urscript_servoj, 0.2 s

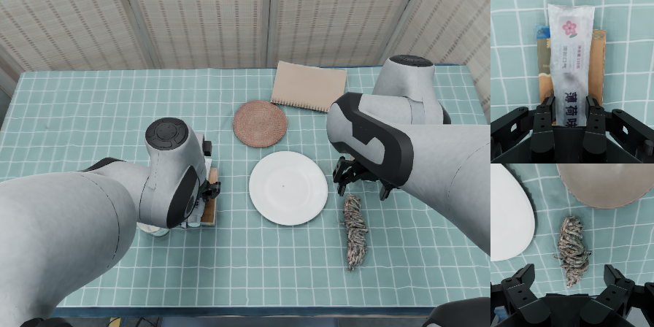R joints 8 21 -8 -116 3 113 -44, 487 -242 106, -41 0 -91, -4 -100 2, 85. L joints -22 15 9 -141 -5 155 -54, 471 149 52, -1 1 -100, 1 -100 -1, 35. Camera 223 -6 860, 39 5 -92, 7 -100 -2
servoj([0.1440, 0.3749, -0.1407, -2.0295, 0.0609, 1.9791, -0.7708]) # right
rq_move(0) # right
servoj([-0.3782, 0.2636, 0.1548, -2.4526, -0.0876, 2.7028, -0.9466]) # left
rq_move(150) # left

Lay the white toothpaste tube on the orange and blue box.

servoj([0.1332, 0.4182, -0.1300, -1.9905, 0.0521, 1.9658, -0.8269]) # right
servoj([-0.3743, 0.2759, 0.1490, -2.4542, -0.1030, 2.7262, -0.9348]) # left
rq_move(68) # left
